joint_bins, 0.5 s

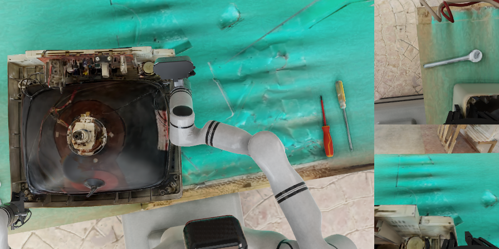R joints 90 112 -153 -44 -130 -62 263, 525 -27 118, 61 -12 -79, -9 -99 8, 22. L joints 4 -88 62 95 131 109 -247, 188 467 99, 7 -3 -100, 99 -8 7, 23. Camera 253 97 1449, 7 -9 -99, -15 -99 8

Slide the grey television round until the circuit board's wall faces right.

129 128 130 131 131 126 125 68 125 131 130 124 127 129 128 71
